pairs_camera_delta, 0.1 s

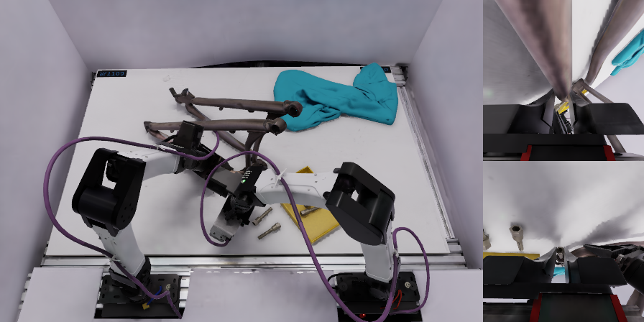R 3 105 1002, -13 30 95, -89 -46 2, 17. L -49 31 1057, 45 12 88, 50 -85 -14, 28. Camera 953, -2 -51 -86

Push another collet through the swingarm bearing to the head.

R: position x=-6 y=-2 z=+4 rotation rx=+2.4 ry=+0.6 rz=+10.6 grip=-17 | L: position x=-2 y=-4 z=+0 rotation rx=+0.1 ry=-0.1 rz=+0.0 grip=-28
